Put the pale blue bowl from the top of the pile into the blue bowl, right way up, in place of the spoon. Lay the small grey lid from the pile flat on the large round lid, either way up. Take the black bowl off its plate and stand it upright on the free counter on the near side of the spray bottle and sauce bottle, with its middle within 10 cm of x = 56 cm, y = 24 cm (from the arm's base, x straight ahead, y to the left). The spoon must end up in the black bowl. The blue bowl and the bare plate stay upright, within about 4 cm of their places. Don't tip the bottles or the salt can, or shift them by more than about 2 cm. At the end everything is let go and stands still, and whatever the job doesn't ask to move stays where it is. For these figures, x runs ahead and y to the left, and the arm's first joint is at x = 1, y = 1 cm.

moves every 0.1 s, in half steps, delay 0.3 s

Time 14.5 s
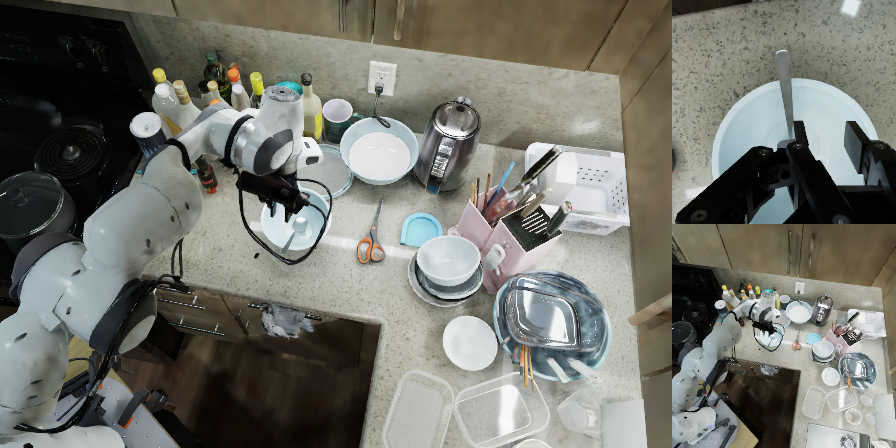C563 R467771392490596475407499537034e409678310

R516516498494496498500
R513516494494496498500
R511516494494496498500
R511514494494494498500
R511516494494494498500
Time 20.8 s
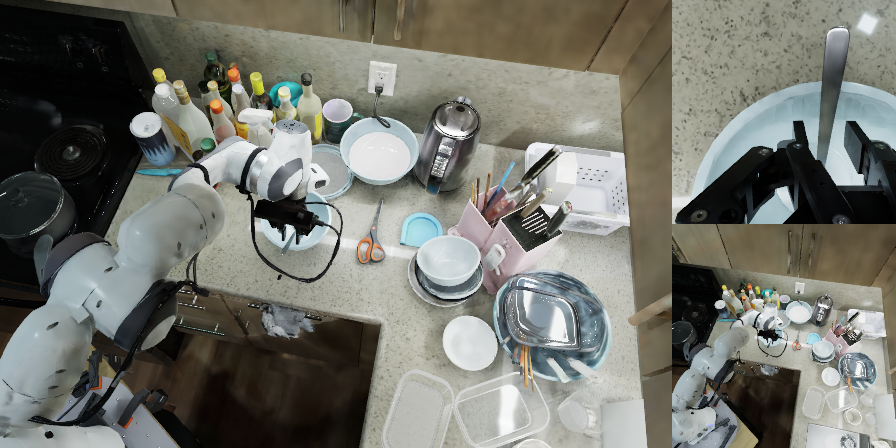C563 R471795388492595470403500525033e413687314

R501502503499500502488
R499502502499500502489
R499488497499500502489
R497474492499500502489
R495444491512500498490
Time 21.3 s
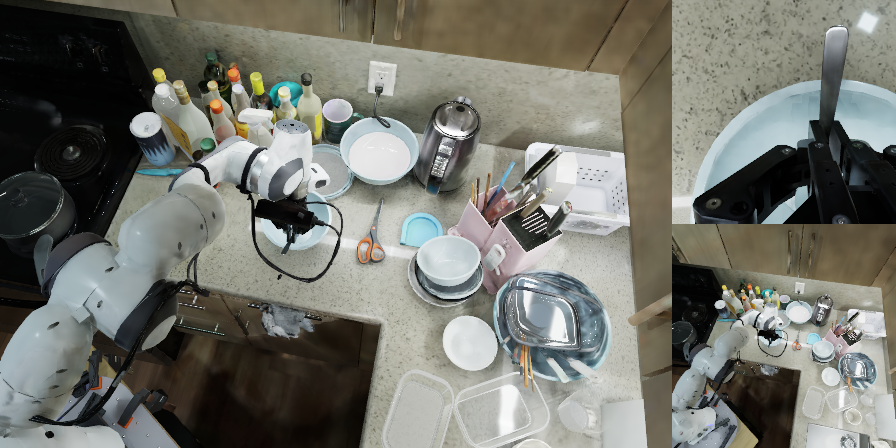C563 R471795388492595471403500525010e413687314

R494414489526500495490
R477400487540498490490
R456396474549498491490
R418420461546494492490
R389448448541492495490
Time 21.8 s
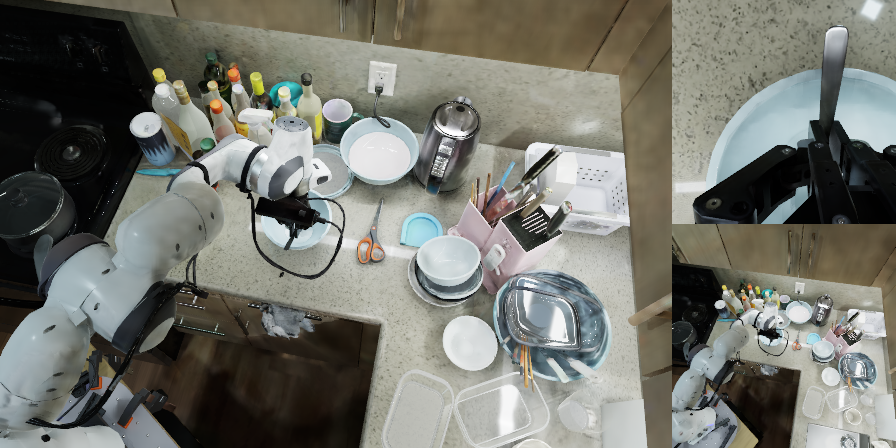C563 R474790391495597478403501526010e413684311

R378472443535492494490
R372486443533492494490
R376492443531492493490
R383492443531492493490
R395508444529494492490
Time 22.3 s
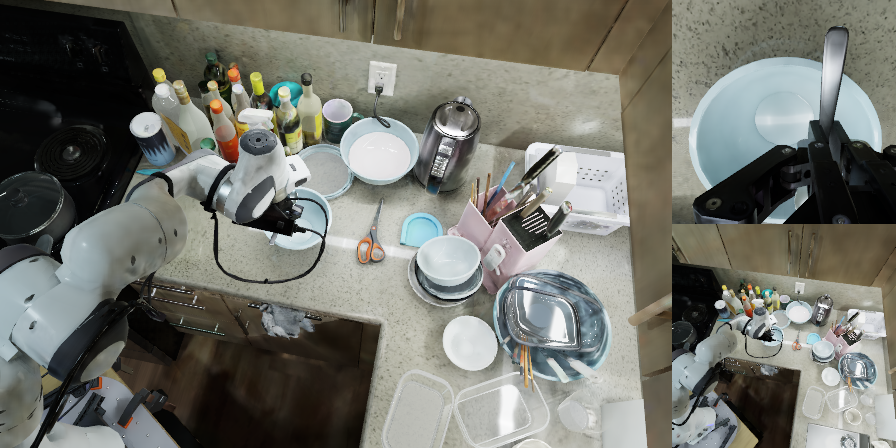C563 R463779393501600506403499524010e404664297

R407524446527494491490
R430526449521496491490
R454546454514496493490
R472558461509498493490
R489568468506498496490
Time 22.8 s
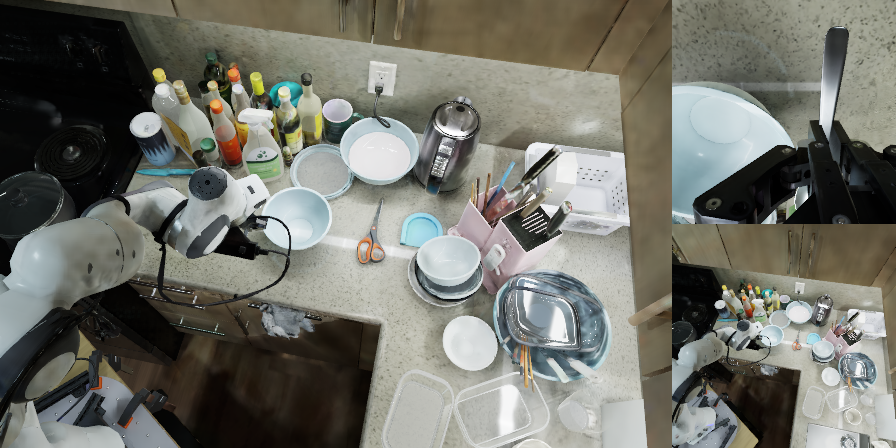C563 R443783390503597525402498520010e394656290

R496574477
R504560484
R509552488
R511544489500498494490
R512536492500498494490
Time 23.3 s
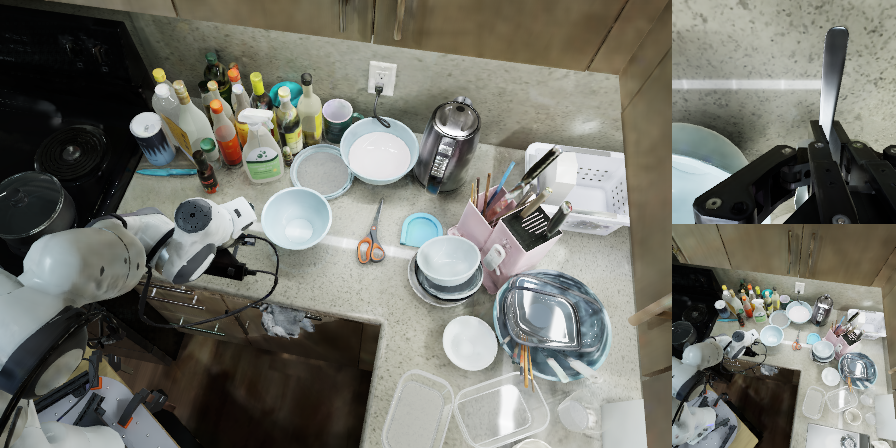C563 R437795386504595530402498519010e396657292

R511530494
R510518495
R512514496
R513512494
R513512494
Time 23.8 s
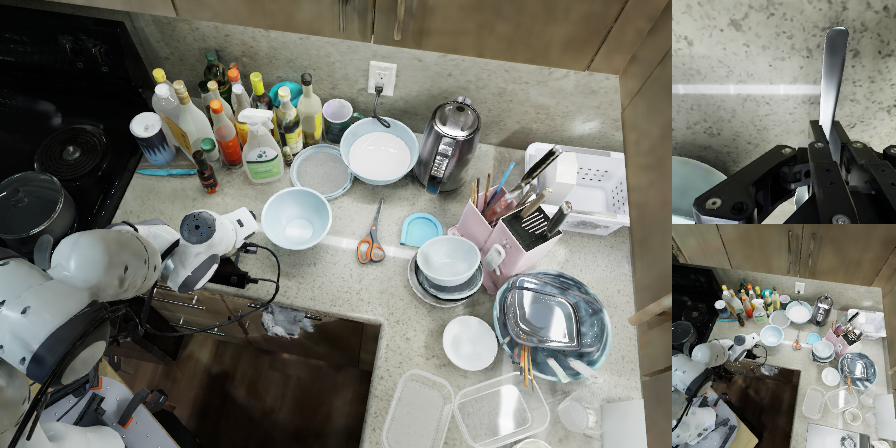C563 R437803386504595530402498519010e400661296

R513514494
R513514494
R511510494
R511508494
R511502494
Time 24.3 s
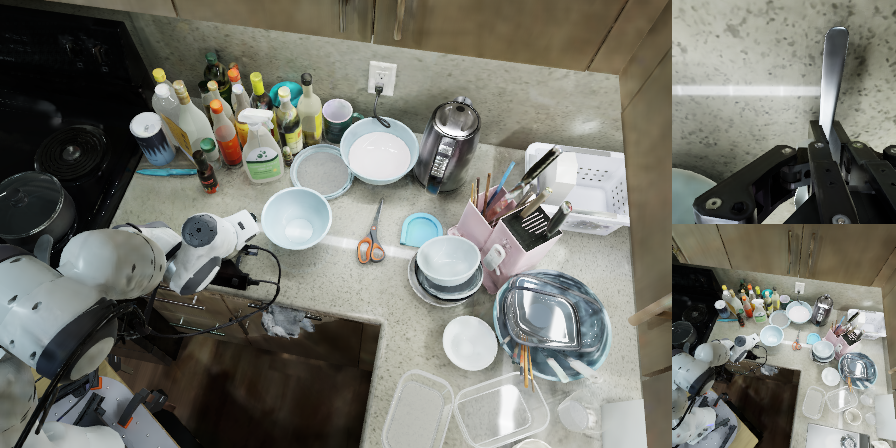C563 R437806386504595530402498519010e402663298

R513498494
R512498492
R512498492
R512498492
R509498493
R506498491
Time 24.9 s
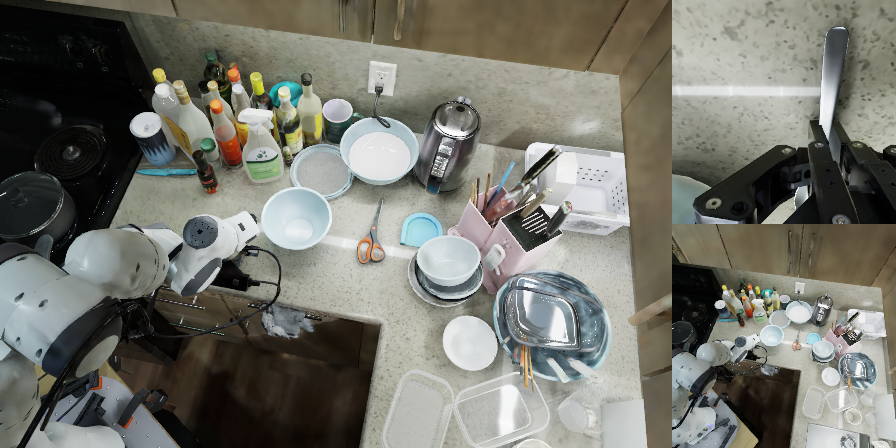C563 R437808386504595531402498519010e402664299

R503498493
R500498494
R500498494
R498498493
R498498493
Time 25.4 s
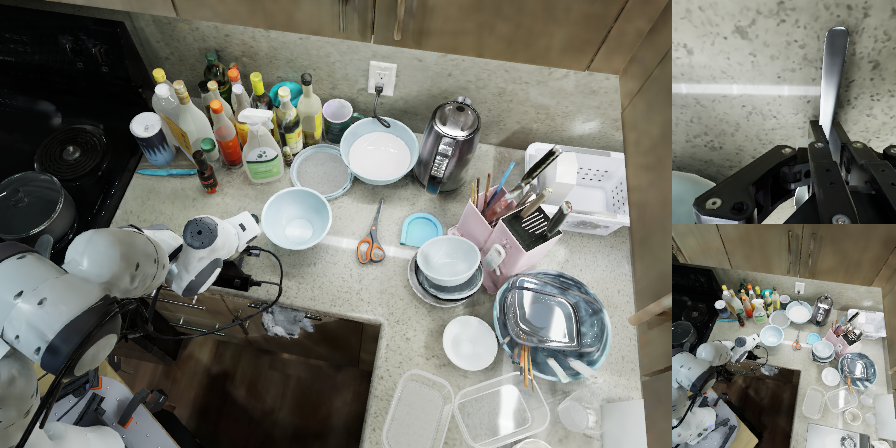C563 R438808386506595531402500519010e402664299

R498498495
R496498494
R495498496
R497498497
R497498497
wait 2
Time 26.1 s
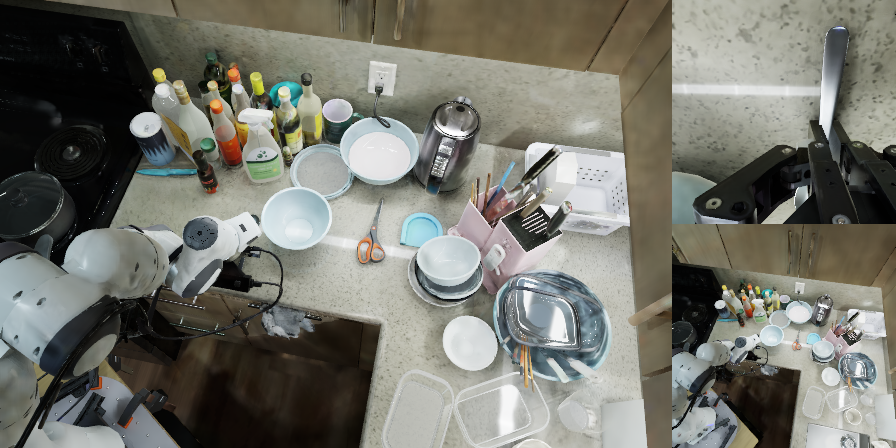C563 R438808385506595530402500519010e402664299

hold
hold
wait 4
R499498502500498500526
R499498502500498500526
R499500502500500500525
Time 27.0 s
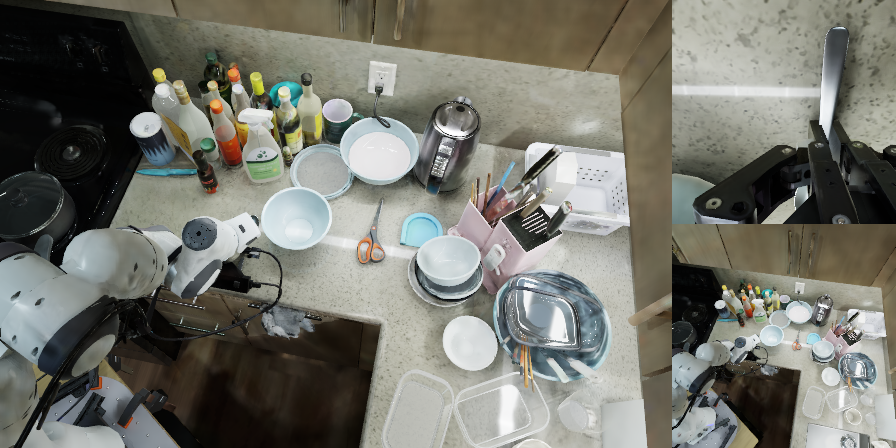C563 R438808385506595530402500519010e402664299

R499500502499500502516
R499502502499500502507
hold
hold
hold
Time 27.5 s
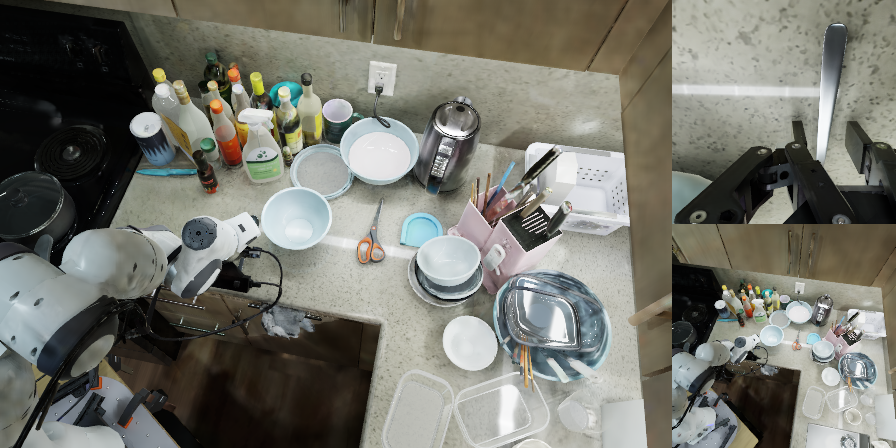C563 R438808385506595530402500518036e402664299

hold
hold
hold
hold
R500486496
R497470490
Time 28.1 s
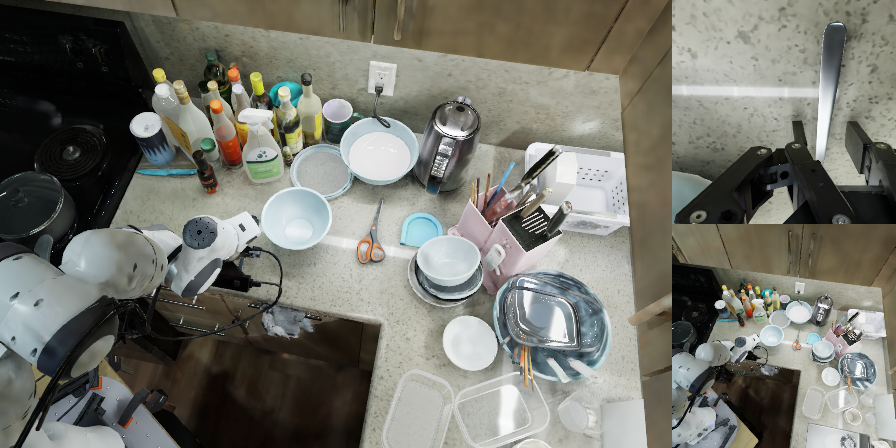C563 R438807385506595530402500518036e402663298

R497432486501508498500
R497396480501518496500
R497362480502532494500
R494342476502544494500
R511348472503552493500
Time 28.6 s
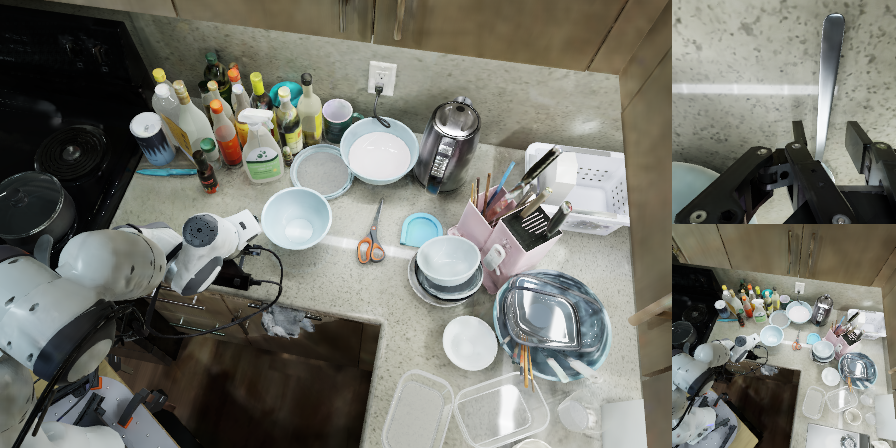C563 R439802385506595531402500521036e398660295

R530362467505554493500
R557404460505550493500
R574440458502544494500
R584470460502540494500
R587486470501536496500
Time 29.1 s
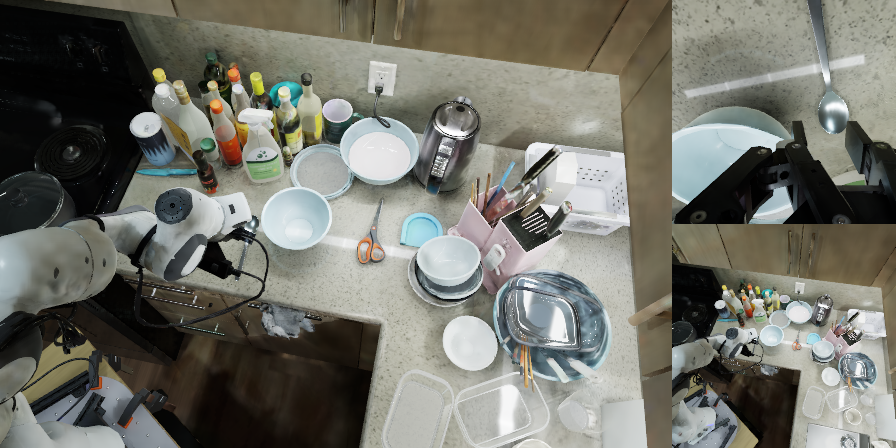C563 R443778384517594530411502546036e385651287

R590490479503534497500
R591492487503534497500
R569498495503524497500
R572502496503524497500
R577502496503524497500
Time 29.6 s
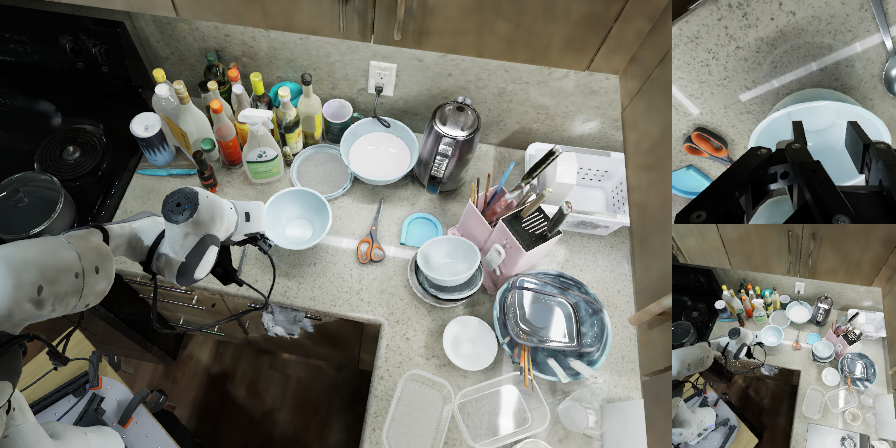C563 R459770376527593525426503567036e383649282

R588500494501528496500
R572502498501522498500
R574504499501522498500
R578504498501524496500
R588502494501528496500
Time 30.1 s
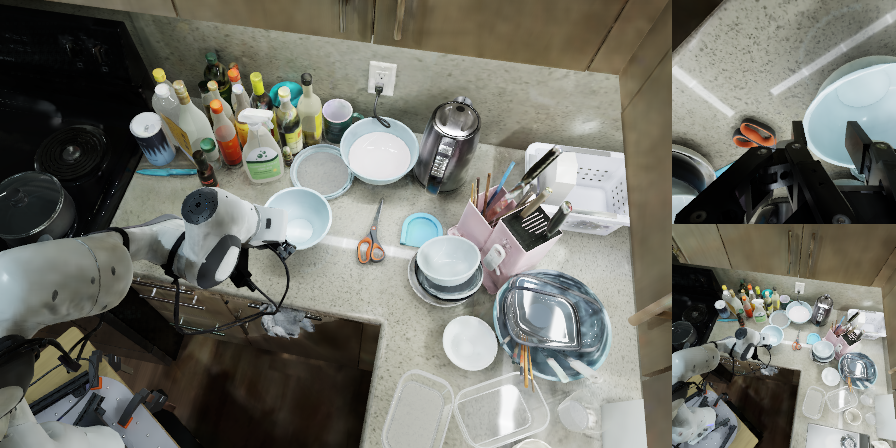C563 R475768372534592521440503580036e387651284

R572504498501522496500
R574504499501522496500
R578504498501524496500
R589502497501528496500
R573506501500520496500
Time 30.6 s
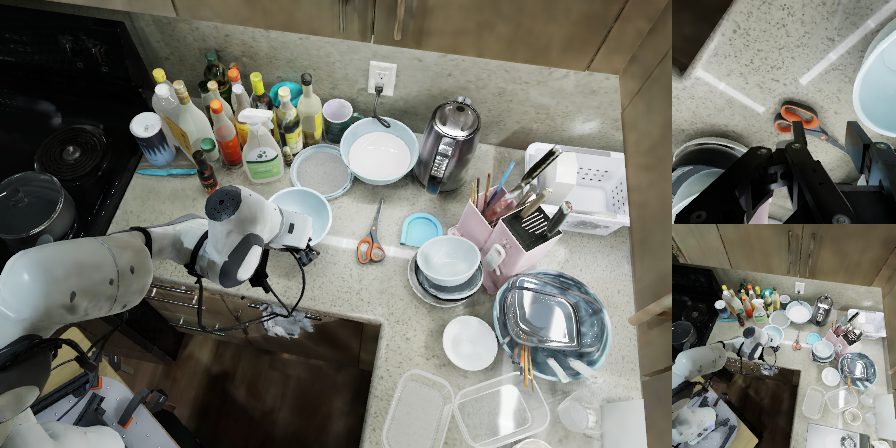C563 R488766369538591517453503588036e392653286

R575506500500522496500
R580506499500524496500
R589504497500528496500
R573506501500520496500
R577506502500520496500
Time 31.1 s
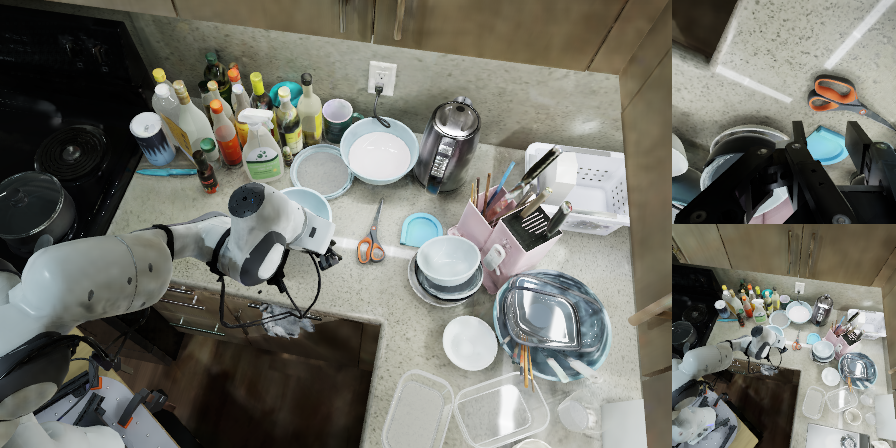C563 R501765365542590512468502595036e396656288

R581508502500524496500
R593506498500528496500
R577508502500520496500
R578508503500522496500
R581510502501524496500
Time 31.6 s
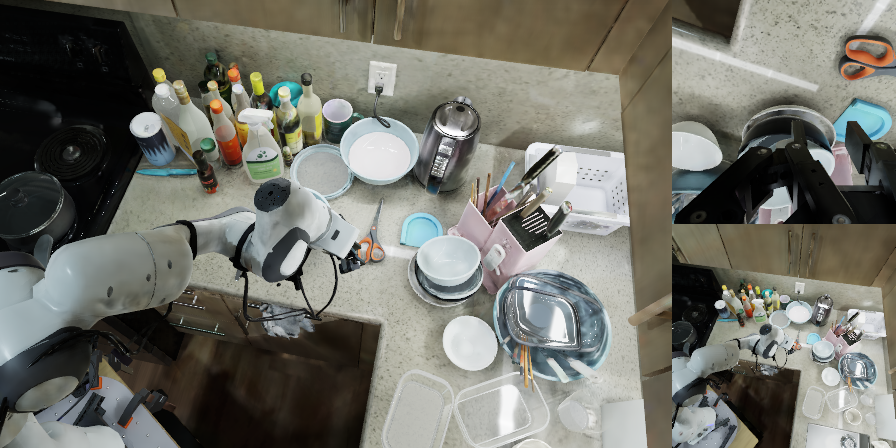C563 R517763361545589505487501599036e402660292

R592506500501528496500
R573510505501520496500
R577510507503522497500
R582512504503524499500
R592510502503528499500
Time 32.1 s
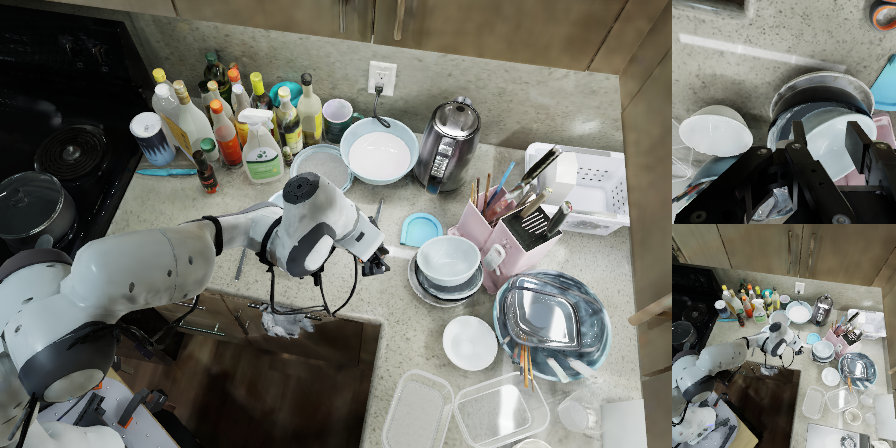C563 R530761358547588498501501600036e407665295

R577512507503520499500
R573522512503518497500
R564530512503514499500
R559532513503514499500
R554530515503510499500
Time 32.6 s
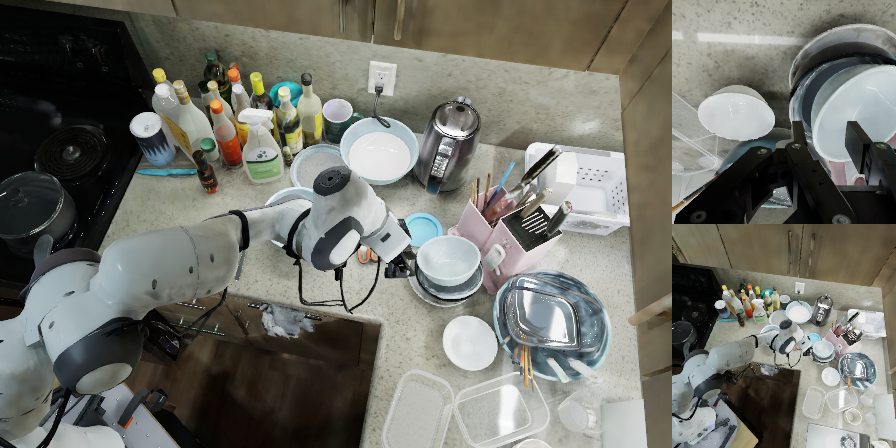C563 R544759354548587491518500598036e414673299

R540526518503506499500
R531530521
R522532520502502501500
R518534520
R516536519
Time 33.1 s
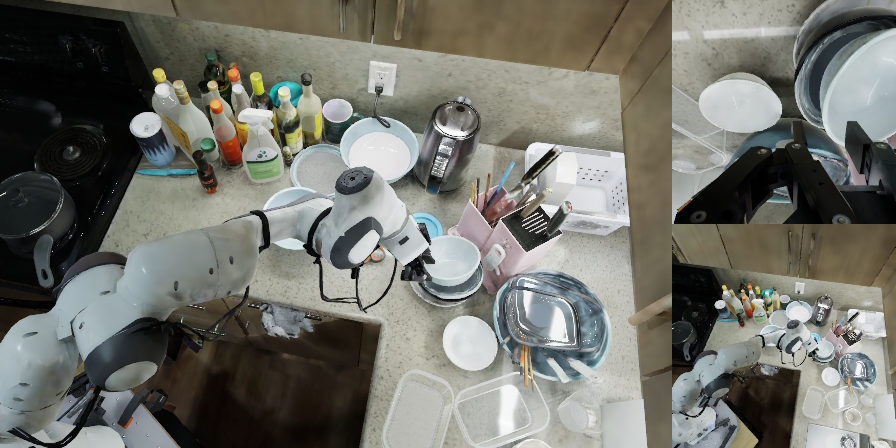C563 R553761352548587488526499597036e420681301

R514536518
R512536518
R508532518
R505530519
R501526520
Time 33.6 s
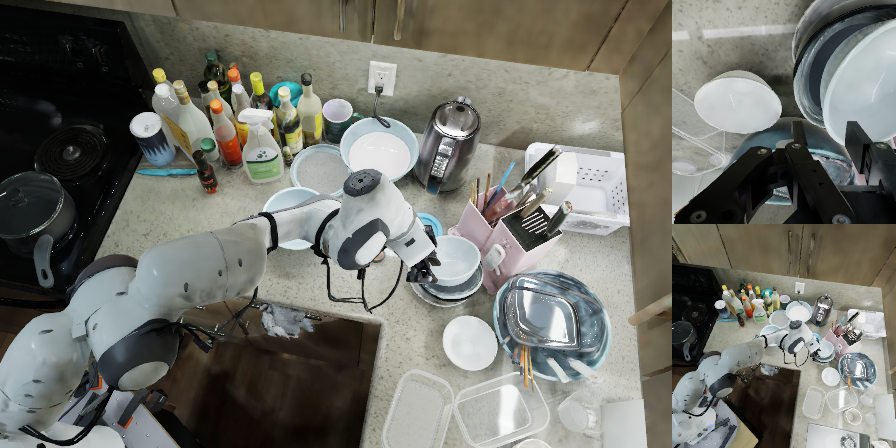C563 R556763352548586487528499596036e422685302

R501522520
R498522521
R499520519
R497522518
R497518518
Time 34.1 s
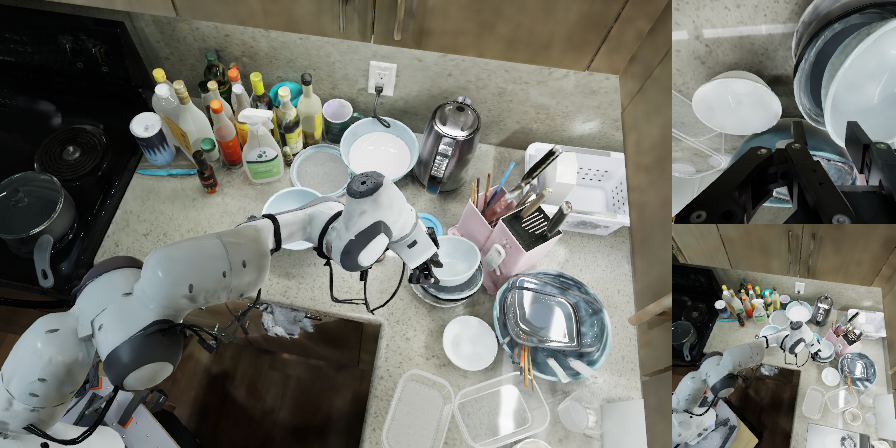C563 R557765352549586487528499596036e423687302

R499512514
R500504511
R502498505
R503496499
R501496496
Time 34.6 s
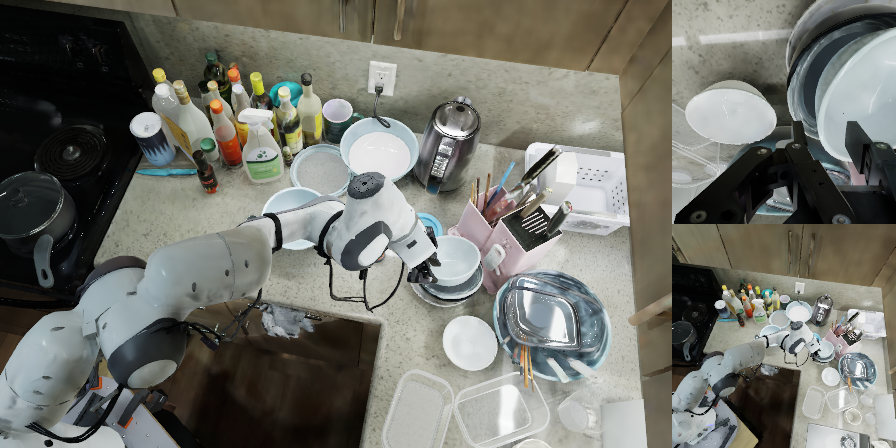C563 R557768354547587488528498596036e424689303

hold
hold
hold
hold
hold
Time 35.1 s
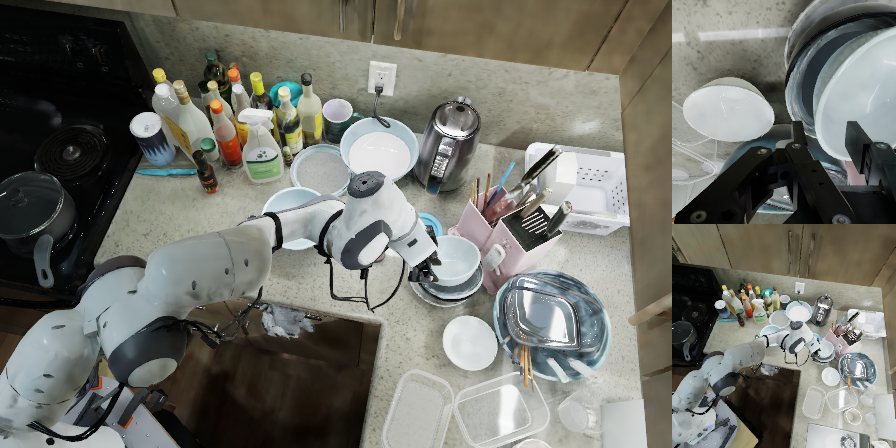C563 R557767354548587488527499596036e424689304

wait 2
R501510498
R505520498
R514534497
R523544496503500499500
R525538497
R529536498
R530530501
R528526505
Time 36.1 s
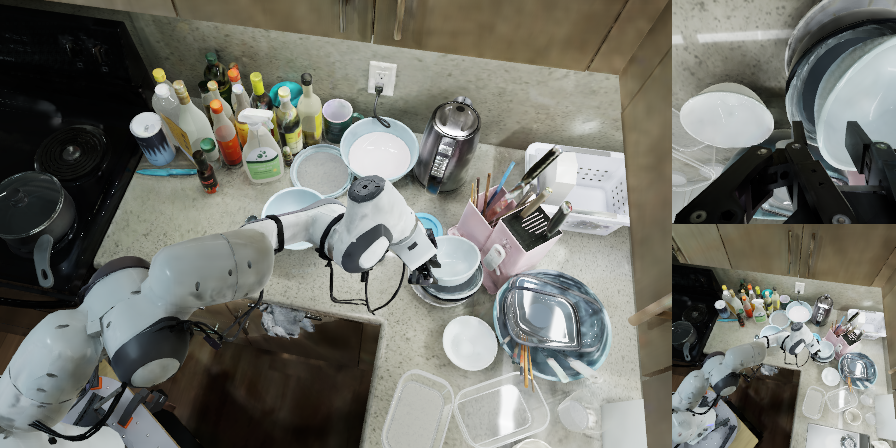C563 R558772353548587488527499596036e425691304

R526520506
R524518505501500496500
R524518505
R522518504
R521514502
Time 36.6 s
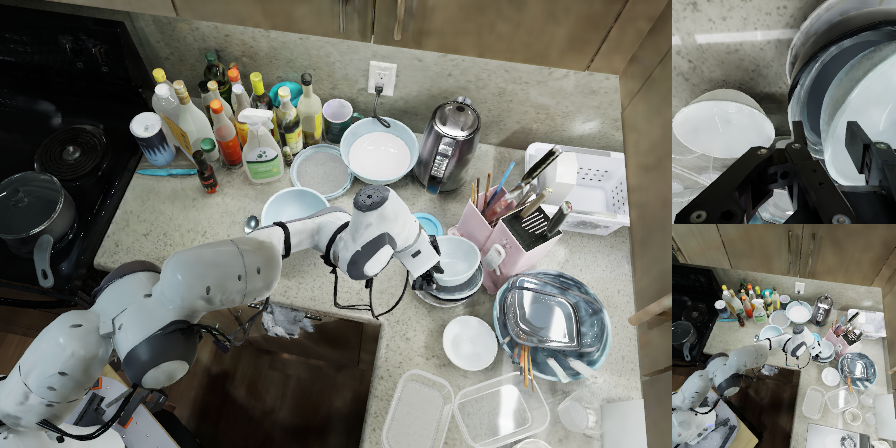C563 R560777353548587488527498596036e427695304

R521512502
R521512502
R518510503
R518510503
R516508504
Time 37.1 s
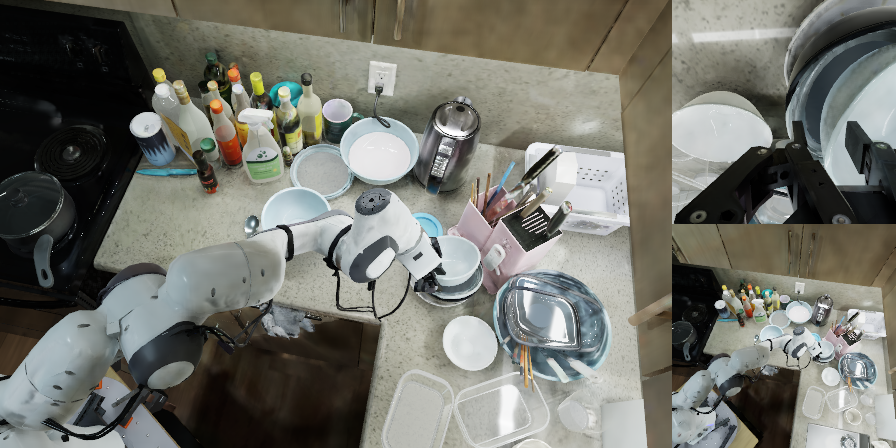C563 R562779353549586488526498596036e428698304

R514504503
R512504503
R512502503
R508502501
R506504502
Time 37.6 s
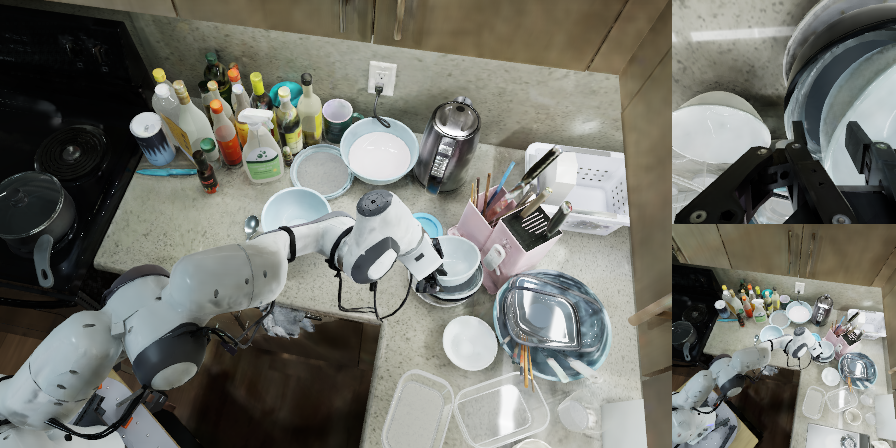C563 R563780353549586488526498596036e429700304

hold
hold
R496500500
R494498498
R494498498
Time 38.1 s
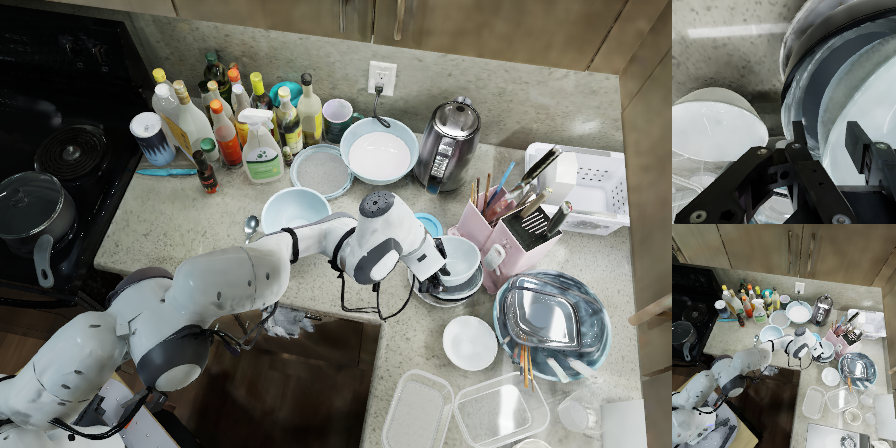C563 R565781353550586489527497596036e430701304

R494498498
R496498499
R497498497
R497498497
hold
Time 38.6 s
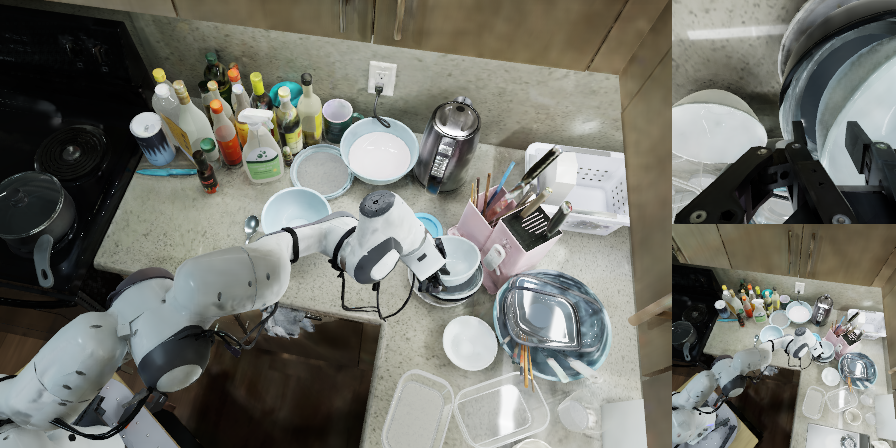C563 R564781354549586489527497596036e430702304

R498498499500500500464
R498498499500500500464
R498498499500500500467
R498498499500500500477
R498498499500500500487
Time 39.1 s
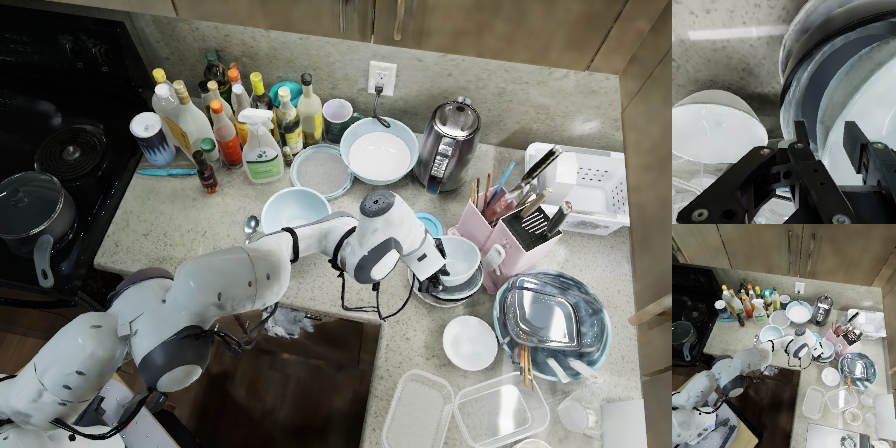C563 R565781353549586489527497596023e430702304

R498498499500500500493
R496484499500500500493
R495472496500500500493
R483434493
R474400490
R447404498501500503493
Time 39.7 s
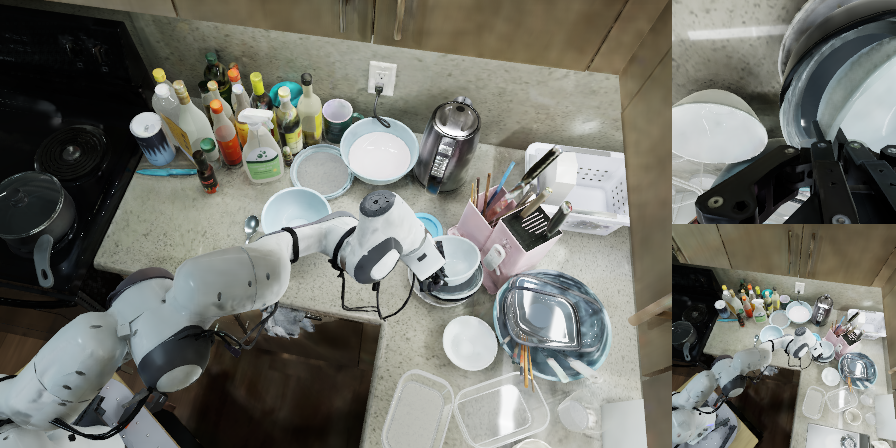C563 R565780353550586489527497596007e429701304

R422420508502502505493
R406448515504502506493
R395478521504502506493
R392498522506504507493
R394506525509506506493
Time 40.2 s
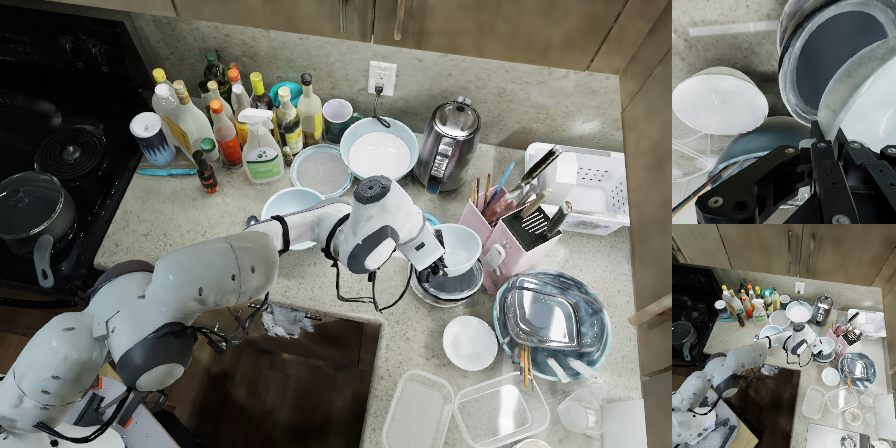C563 R559764355549587491526495596007e424689303

R397506526510506502493
R400502525511506500493
R402500524511506500493
R404498525511506500493
R407496524512506498493
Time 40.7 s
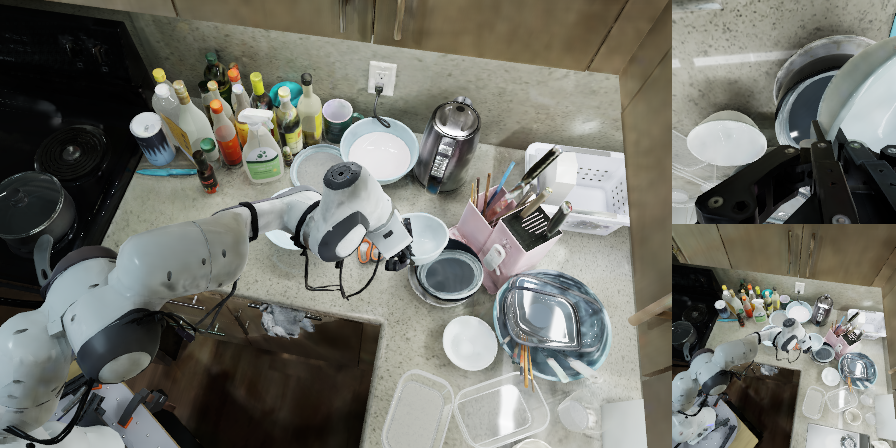C563 R541765361544590493527494596007e415678303

R409496524512506498493
R409496524510506497493
R411494525510506497493
R412494528512506498493
R414492528512508498493
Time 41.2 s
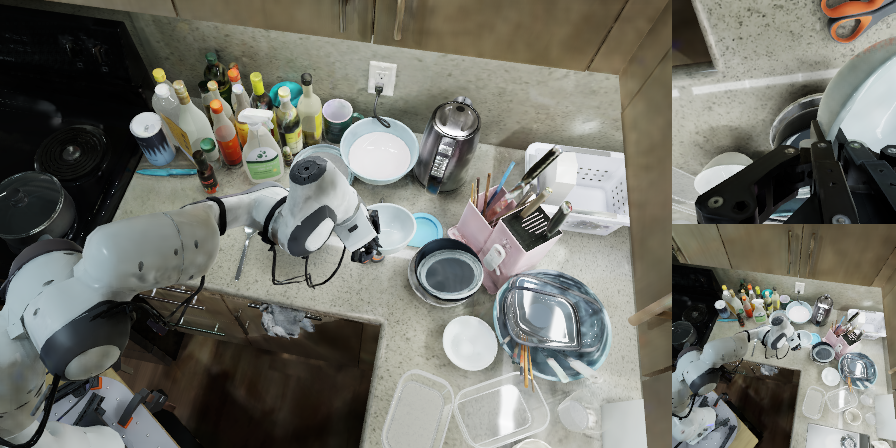C563 R523767368540592498529490595007e407669302

R416492527512508498493
R416492527512508498493
R418492528512506496493
R420494529512506496493
R420494529512506496493
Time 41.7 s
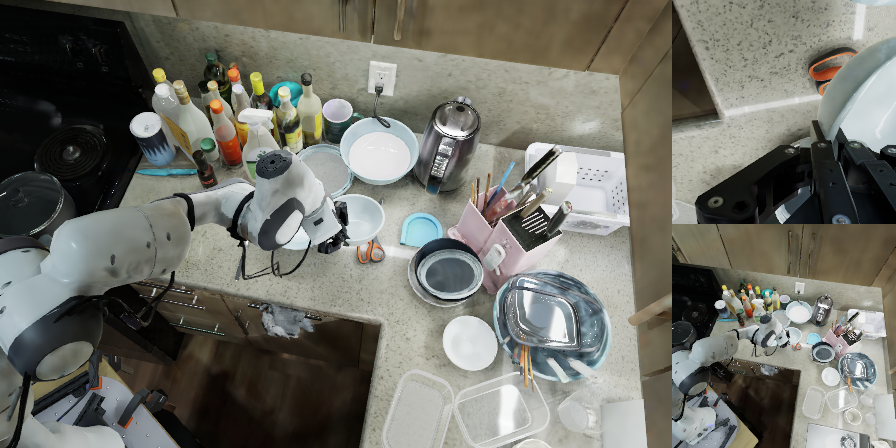C563 R504768374536593501531487594007e399663300

R420492529512508498493
R421492531512508498493
R423490532514508497493
R427500533514508497493
R429512532514508497493
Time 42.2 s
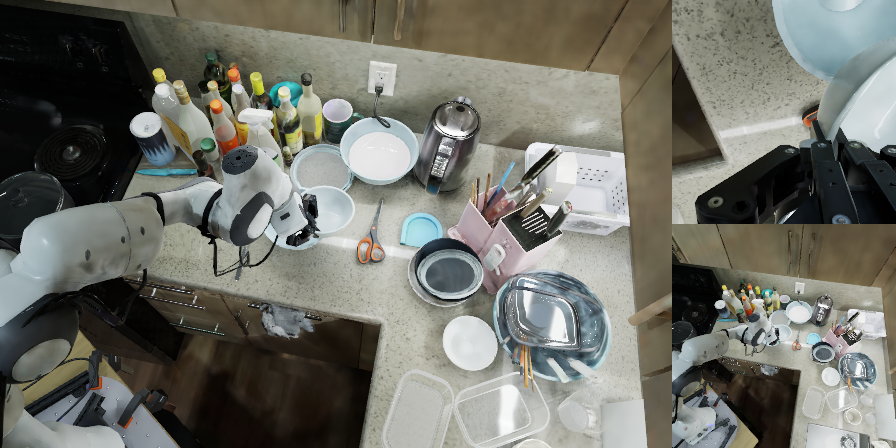C563 R485769381533594505533483593007e392658298

R442516527512506496493
R465538518510506495493
R487558512509506495493
R505548509507506494493
R517556511507506494493
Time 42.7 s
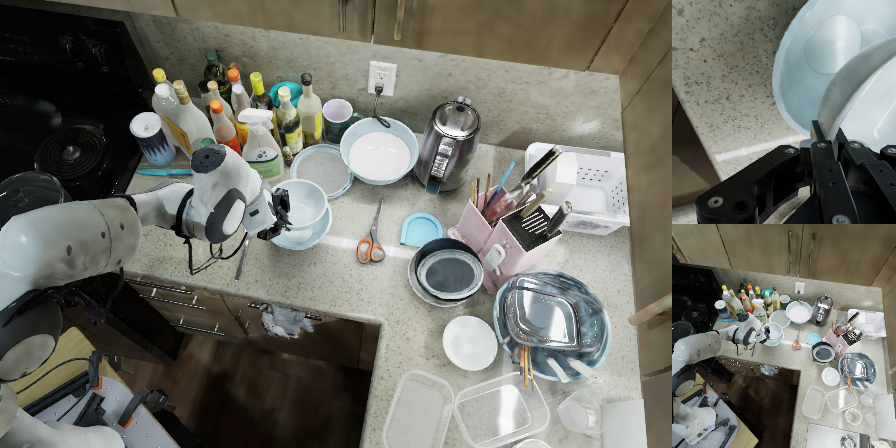C563 R470773386531595509535480592007e388656297

R525556514507506494493
R528550515505506493493
R528546515506506491493
R531540514506504491493
R533532515506504491493
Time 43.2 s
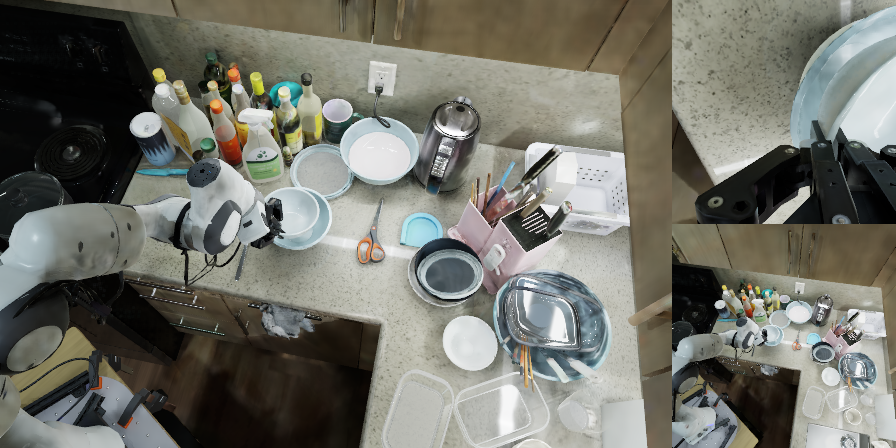C563 R466783385529595510535479591007e389658300

R531524514506504491493
R531520514505506493493
R529520514505506493493
R528518515505504493493
R530516516506504491493
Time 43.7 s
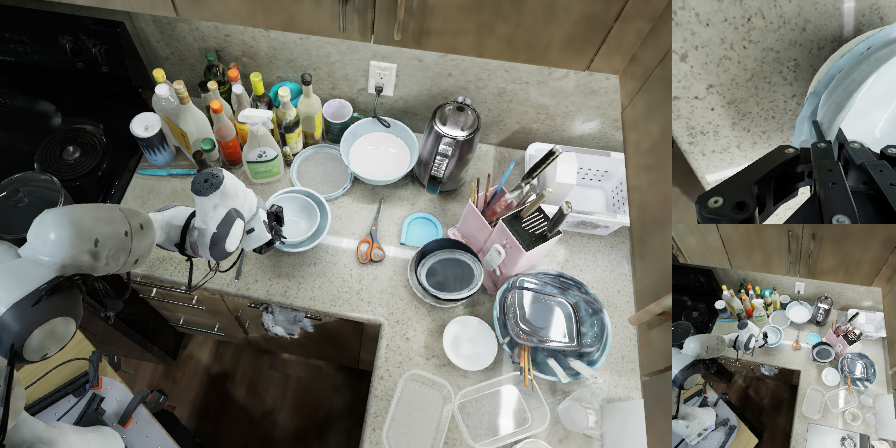C563 R466790385530595510535479591007e391661303

R530516516506504491493
R531514514506506491493
R529512514503506493493
R528508515503504493493
R528502515503504493493
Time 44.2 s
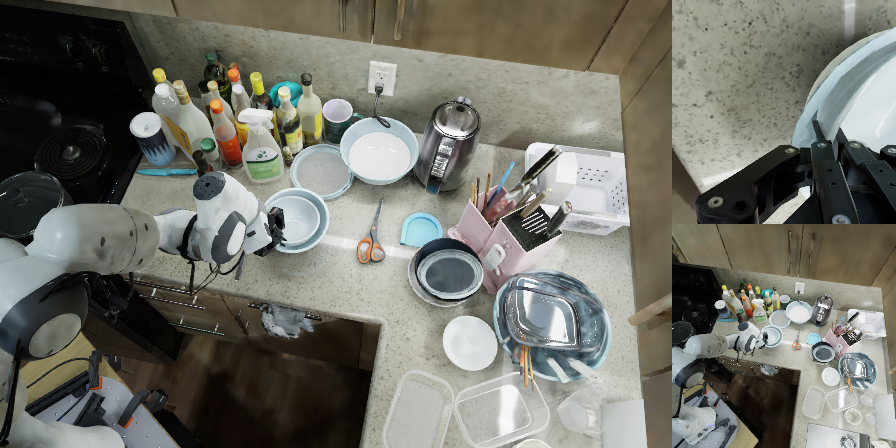C563 R466793385530595511535479591007e392662305

R529500518506504491493
R529500518506504491493
R530500516506504491493
R526500515503504493493
R519500512
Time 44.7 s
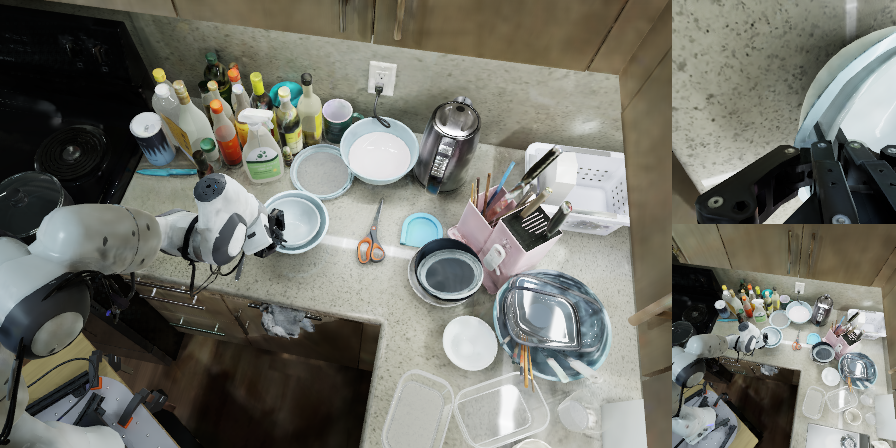C563 R466794385530595511536478591007e392663305

R511500511
R504500506
hold
hold
R499498497
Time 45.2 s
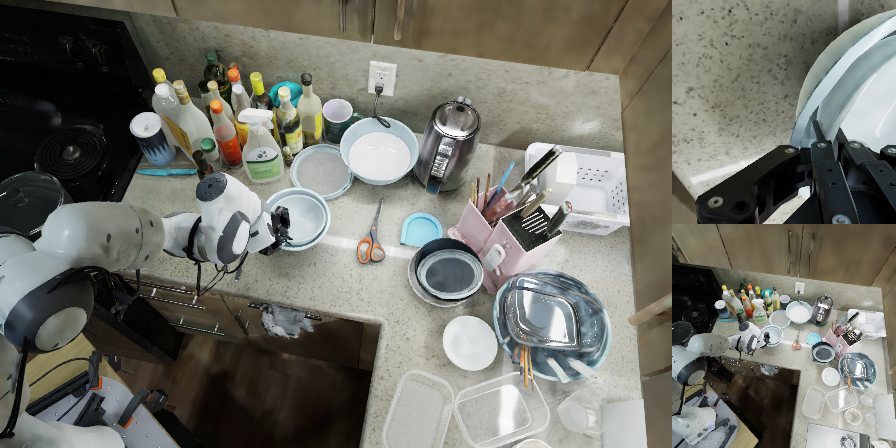C563 R469795388533594512537476590007e392665307

R497498497
R497498497
R497498497
R497498497
R497498497
R497498497
R497498497
R497498497499500502514
R497498497499500502509
R497498497499500502509
R497498497
R494488493
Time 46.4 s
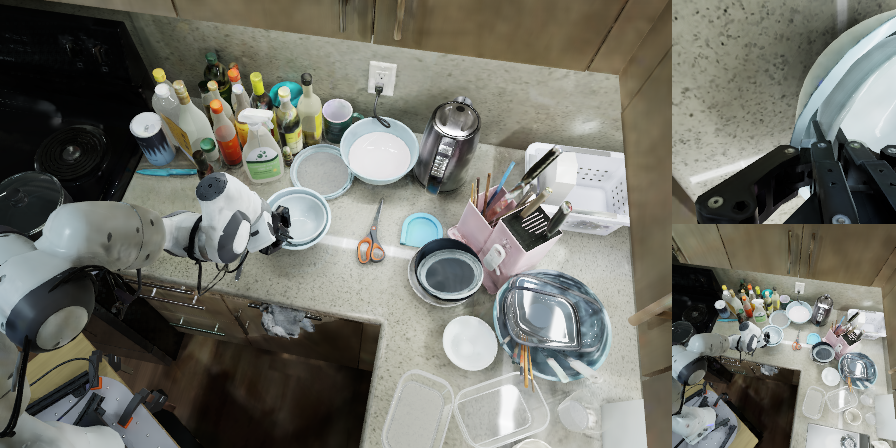C563 R470795388534593512537476590016e392665307

R488478491
R482458486
R477442482
R496412477
R515390472497496501500
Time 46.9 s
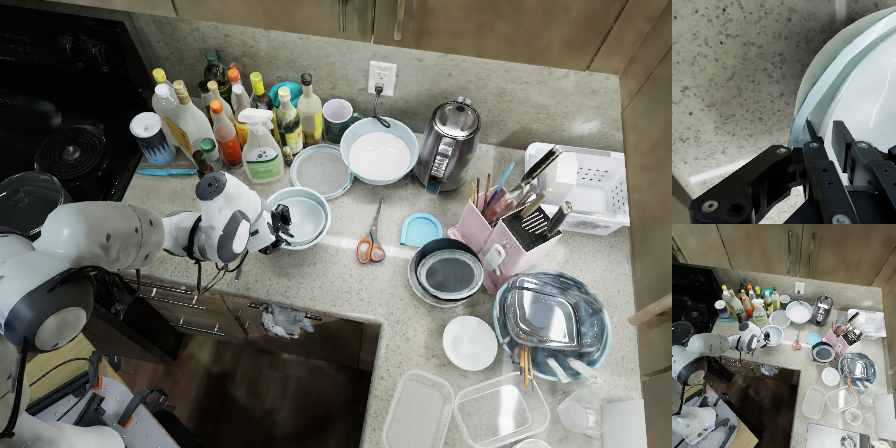C563 R470793388534593512537475590016e391663306

R544406466494490500500
R565434461492486499500
R576466461491484501500
R554492476493488502500
R559504482491488501500
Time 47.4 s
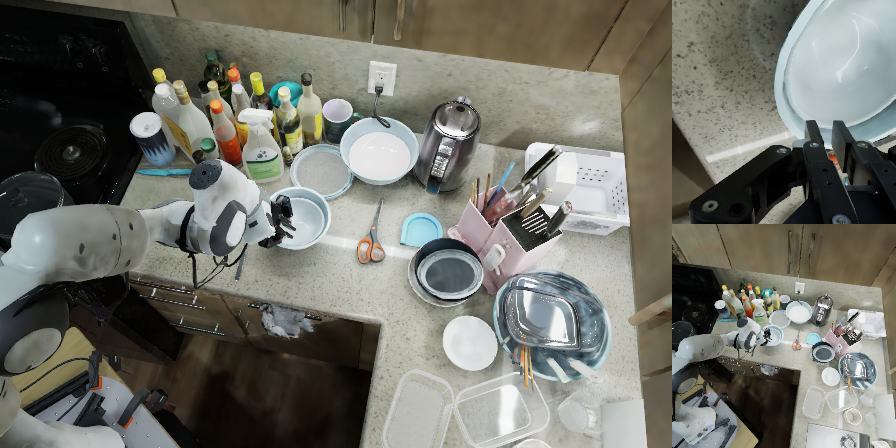C563 R474777384536593512535475590016e389658299

R565506487491484501500
R581508487489482500500
R568510492491486501500
R574512493491486501500
R578514494489484500500
